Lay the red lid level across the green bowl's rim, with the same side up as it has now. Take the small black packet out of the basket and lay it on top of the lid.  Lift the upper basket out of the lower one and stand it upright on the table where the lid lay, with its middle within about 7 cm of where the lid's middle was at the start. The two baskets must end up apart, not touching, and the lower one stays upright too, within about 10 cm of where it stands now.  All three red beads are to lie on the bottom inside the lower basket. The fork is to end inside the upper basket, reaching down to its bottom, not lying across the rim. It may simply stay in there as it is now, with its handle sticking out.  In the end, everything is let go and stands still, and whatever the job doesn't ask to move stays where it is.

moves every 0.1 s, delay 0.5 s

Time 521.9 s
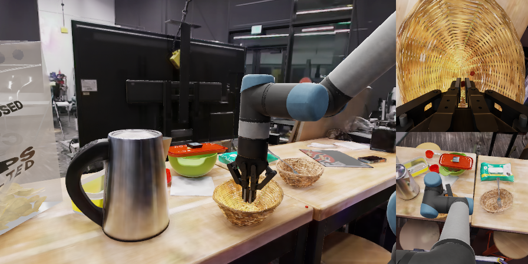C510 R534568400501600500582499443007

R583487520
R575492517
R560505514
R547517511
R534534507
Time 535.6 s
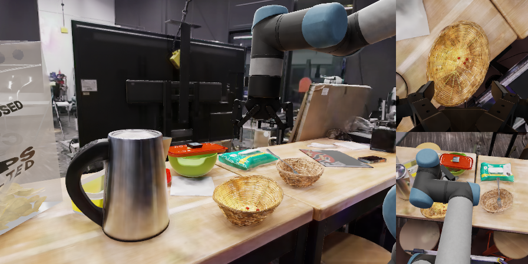C510 R537533400500600501599500483084

done
